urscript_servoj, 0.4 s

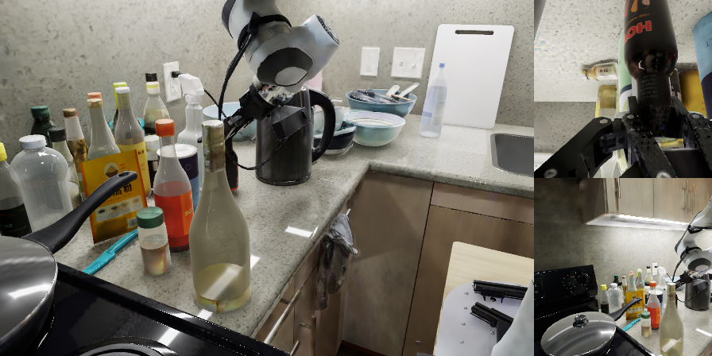R joints 11 25 -33 -117 102 157 -107, 650 -248 139, 70 -1 -71, -1 100 -1, 34. Camera 159 469 422, 43 -81 -41, -88 -47 0
servoj([0.1844, 0.4323, -0.5684, -2.0477, 1.7812, 2.7334, -1.8682])
rq_move(158)

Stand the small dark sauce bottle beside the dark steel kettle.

servoj([0.1784, 0.2074, -0.6241, -2.2555, 1.6725, 2.7050, -1.9248])
rq_move(255)
